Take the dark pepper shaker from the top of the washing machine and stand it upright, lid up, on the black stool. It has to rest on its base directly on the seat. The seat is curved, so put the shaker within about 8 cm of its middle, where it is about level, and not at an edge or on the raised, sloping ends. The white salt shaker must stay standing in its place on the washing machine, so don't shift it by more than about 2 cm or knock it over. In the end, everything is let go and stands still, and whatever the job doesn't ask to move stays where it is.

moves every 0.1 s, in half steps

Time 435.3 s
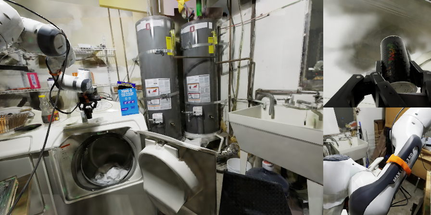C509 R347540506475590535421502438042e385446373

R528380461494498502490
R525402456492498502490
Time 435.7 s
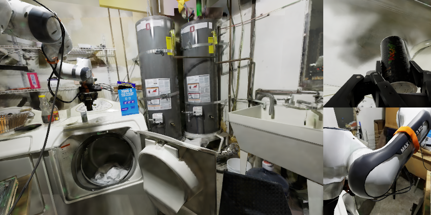C509 R352525502476591535421502439042e387437366

R507470467495496504490
R499486475495494504490
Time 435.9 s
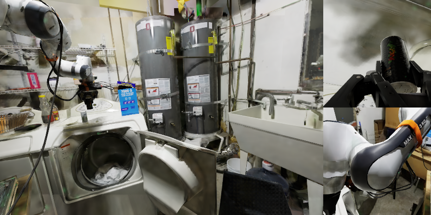C509 R353522500476591535420502440042e387435364

R495494483495494505490
R490496488497494505490
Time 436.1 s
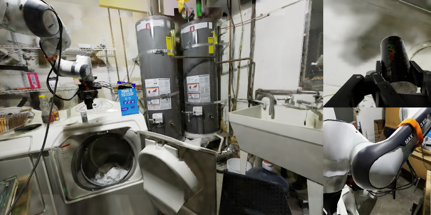C509 R354522499476591534420502440042e387435364

R489494491497494505490
R490492493497494505490
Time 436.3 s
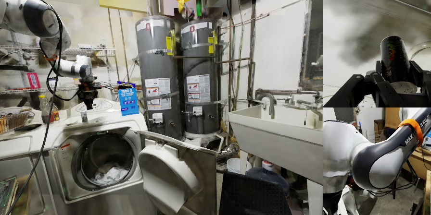C509 R354523499476591534420502439042e387435364

R490492494497494505490
R493492496497496505490
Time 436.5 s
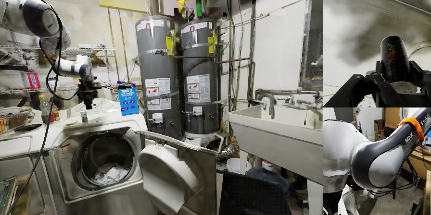C509 R353522499475591533421501438042e387435363

R497494497
R498496501
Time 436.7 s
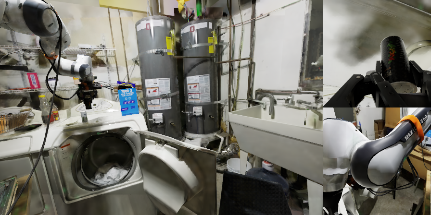C509 R353522498474591533422500438042e387434363

hold
hold
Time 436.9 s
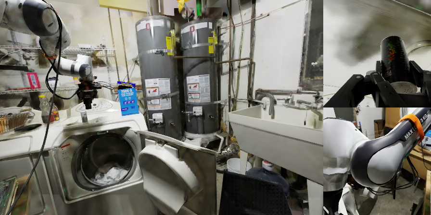C509 R353521498473591532422499438042e387434363

R499500504
R499500504
R499500504
R499500504
R499502504
R499502504
R499502504
R499504502
R499504502
R499504502
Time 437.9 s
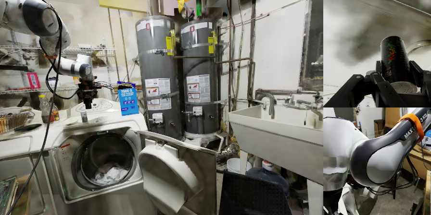C509 R353521498473591532422499438042e387434363

R499502502
hold
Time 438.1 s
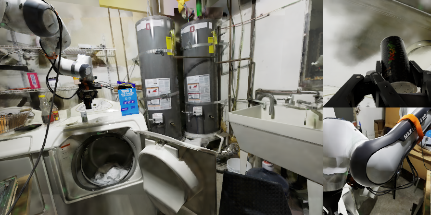C509 R353522498473591532422499438042e388435363

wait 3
R515500487502504499490
R532502474501508498490
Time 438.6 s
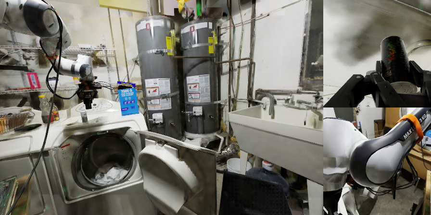C509 R353522498473591532422499438042e388435363

R566504446501518498490
R596504419501526498490
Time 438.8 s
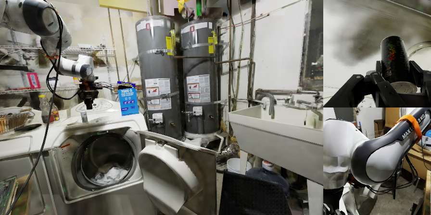C509 R356522497473591533420498440042e389433362

R628502387501536498490
R646498363501540496490
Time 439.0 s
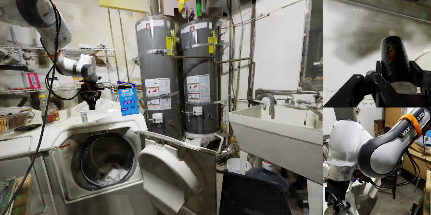C509 R365523492475590535415497447042e390429357

R654498346500544494490
R655500336500544494490
